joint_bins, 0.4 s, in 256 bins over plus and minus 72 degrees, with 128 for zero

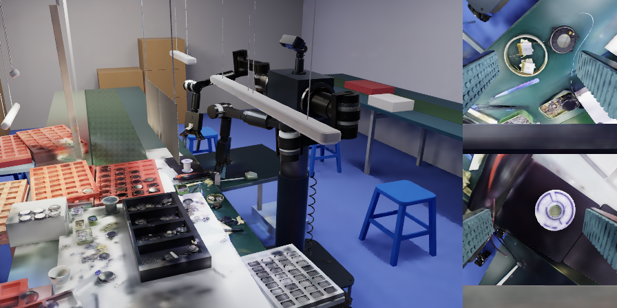R joints -5 6 -106 92 73 -17, 420 -420 142, 17 14 -98, 61 -79 0, 82. L joints 4 92 -64 97 -83 -29, 389 3 121, 8 -7 -99, 61 80 0, 73. Camera 942 1677 896, -32 -88 -34, -94 34 0

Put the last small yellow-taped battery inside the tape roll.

128 128 128 128 128 128 255 127 125 124 127 127 124 254
